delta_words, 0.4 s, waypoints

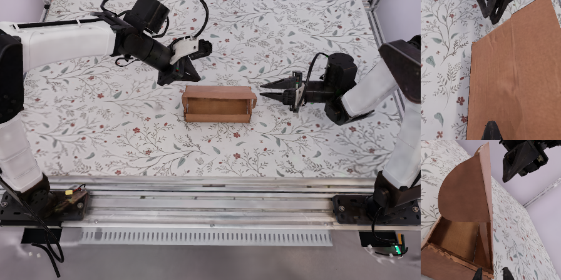R 154 659 477, -98 13 13, 0 -71 71, 18. L -27 618 482, 74 67 -2, -3 0 -100, 0. Camera 750, 2 90 45, 100 -2 0

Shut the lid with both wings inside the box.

R right 16 up 8 near 7 tipaway 1 ccw 1 open 1 L right 4 down 5 away 4 tipaway 0
